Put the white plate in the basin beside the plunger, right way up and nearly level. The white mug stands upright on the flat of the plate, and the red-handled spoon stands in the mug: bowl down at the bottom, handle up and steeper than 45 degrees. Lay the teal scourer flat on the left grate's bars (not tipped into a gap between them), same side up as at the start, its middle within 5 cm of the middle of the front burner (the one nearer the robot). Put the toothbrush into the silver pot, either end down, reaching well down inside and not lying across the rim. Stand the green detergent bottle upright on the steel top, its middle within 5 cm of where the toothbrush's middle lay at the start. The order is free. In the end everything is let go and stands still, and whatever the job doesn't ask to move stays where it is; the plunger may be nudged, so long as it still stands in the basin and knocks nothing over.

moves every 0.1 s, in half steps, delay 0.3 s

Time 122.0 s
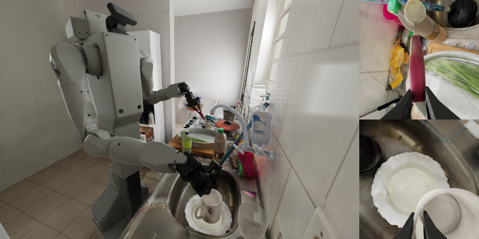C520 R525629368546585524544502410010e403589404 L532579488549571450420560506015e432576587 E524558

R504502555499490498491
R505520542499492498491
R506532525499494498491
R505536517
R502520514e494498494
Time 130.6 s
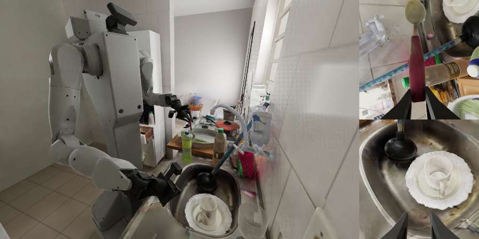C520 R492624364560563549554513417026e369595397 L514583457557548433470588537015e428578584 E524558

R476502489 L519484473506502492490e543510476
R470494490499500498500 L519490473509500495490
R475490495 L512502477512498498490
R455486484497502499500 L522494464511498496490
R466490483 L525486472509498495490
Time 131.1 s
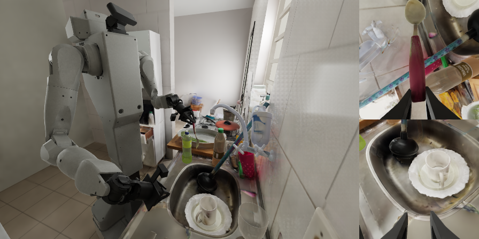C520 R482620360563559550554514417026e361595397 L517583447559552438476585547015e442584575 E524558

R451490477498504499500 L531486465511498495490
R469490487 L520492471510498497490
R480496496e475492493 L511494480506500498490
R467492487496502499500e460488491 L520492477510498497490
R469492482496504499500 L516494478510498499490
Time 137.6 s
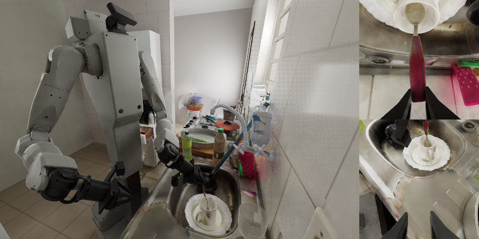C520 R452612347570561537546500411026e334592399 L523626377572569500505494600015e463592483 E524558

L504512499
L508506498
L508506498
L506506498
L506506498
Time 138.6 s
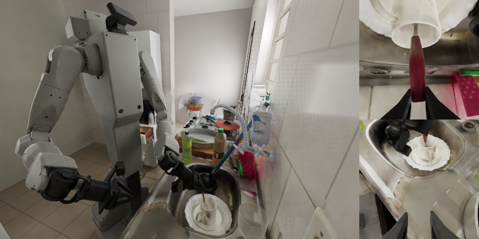C520 R452612347570561537546500411026e334592399 L522634377572569500506494600015e464592483 E524558

L501492498
L501492498
L502494499
L502496499
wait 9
L498496501500502500525
L500496500500500500525
L500498500500500500522
hold
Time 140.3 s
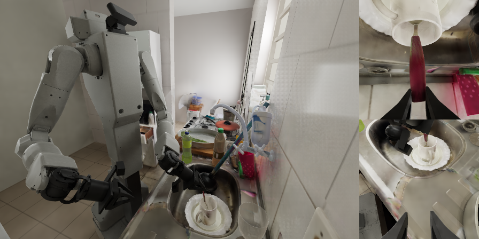C520 R452612347570561537546500411026e334592399 L523634376573569500506494600016e464592483 E524558

hold
hold
hold
L496470499
L494442500
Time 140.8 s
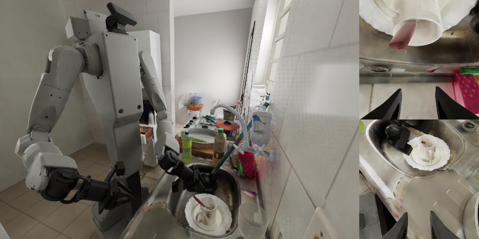C520 R452612347570561537546500411026e334592399 L523633376573569500506494600039e464592483 E524558

L493416498
L498406499
L504398501
L506394500
L504434499
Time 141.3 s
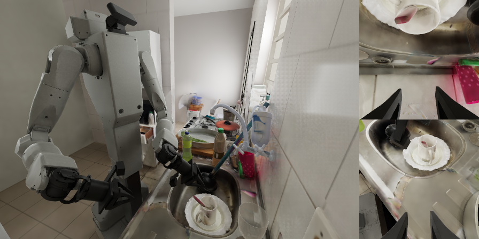C520 R452612347570561537546500411026e334592399 L521623376573569499507494600039e464592483 E524558

L502474499e494496494
Le489500497
L495506504
L493502498
L495498497
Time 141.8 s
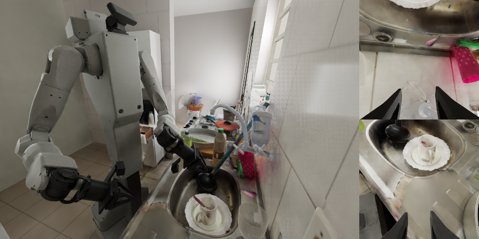C520 R452612347570561537546500411026e334592399 L523606376573568499506495600039e467590481 E524558

hold
hold
hold
hold
hold
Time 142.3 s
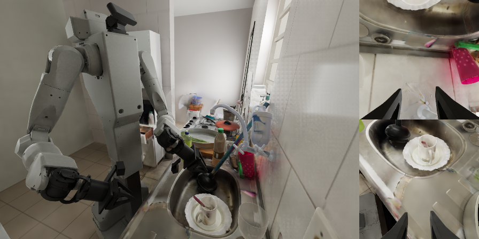C520 R452612347570561537546500411026e334592399 L523607376573568500506495600039e466591481 E524558

hold
hold
hold
hold
hold
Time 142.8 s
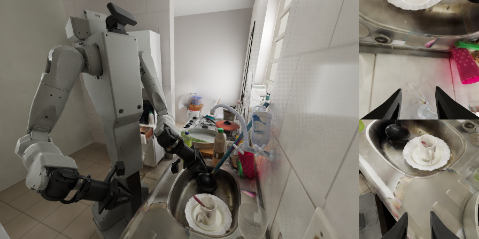C520 R452612347570561537546500411026e334592399 L523607376573568499506495600039e466591481 E524558

hold
hold
hold
hold
hold
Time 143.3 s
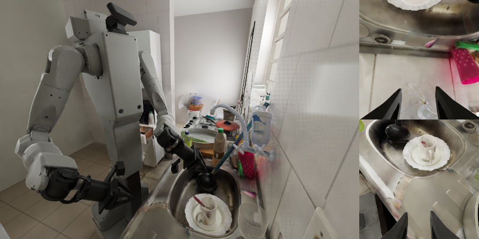C520 R452612347570561537546500411026e334592399 L523607376573568499506495600039e466591481 E524558

done
